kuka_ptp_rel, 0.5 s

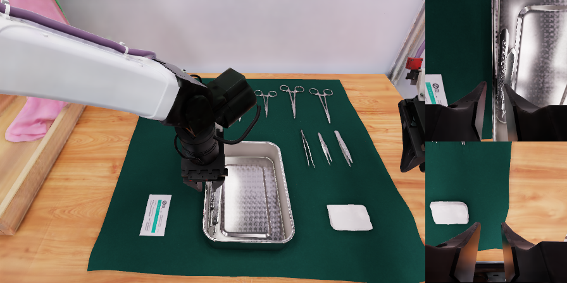R joints -11 76 56 -49 -3 -11, 257 -351 117, 35 0 -94, 0 -100 0, 28. L joints -50 110 74 -37 -15 -48, 264 14 43, 36 -6 -93, -1 -100 6, 24. Camera -69 -10 494, 71 2 -70, 2 -100 -1

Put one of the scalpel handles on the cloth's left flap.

R: PTP_REL {A1 -0.13, A2 -0.10, A3 0.10, A4 -0.09, A5 -0.19, A6 -0.18}
R: GRIP(28.3)
L: PTP_REL {A1 0.00, A2 0.00, A3 0.00, A4 -0.07, A5 0.00, A6 0.00}
